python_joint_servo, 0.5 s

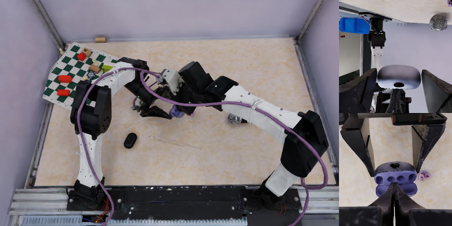R joints 45 94 80 -36 -9 -12, 289 6 162, 31 56 -77, 87 -50 -1, 0. L joints -19 125 96 -75 54 -79, 303 31 122, -42 -71 -57, 89 -44 -10, 65. Camera -156 10 960, 47 3 -88, 0 -100 -4
right.servo_j([0.779, 1.638, 1.394, -0.629, -0.161, -0.217])
right.gripper.move(0.000)
left.servo_j([-0.337, 2.177, 1.679, -1.310, 0.940, -1.383])
left.gripper.move(0.065)

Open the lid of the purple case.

right.servo_j([0.772, 1.582, 1.436, -0.705, -0.173, -0.223])
left.servo_j([-0.345, 2.176, 1.682, -1.314, 0.932, -1.382])
left.gripper.move(0.024)
